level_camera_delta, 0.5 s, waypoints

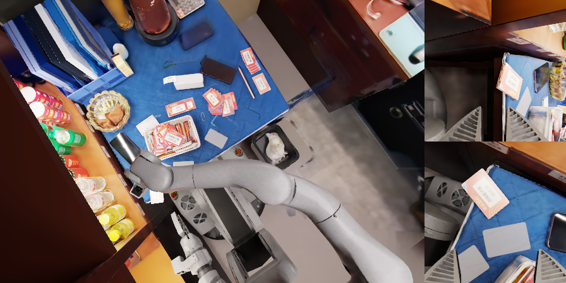R -213 959 -36, -9 99 -7, -85 -4 52, 98. L -150 1021 -228, -50 59 63, -34 -81 49, 29. Camera 1080, 0 100 9, 100 0 0

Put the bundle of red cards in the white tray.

R489550435484576514502 L500500500500500500502
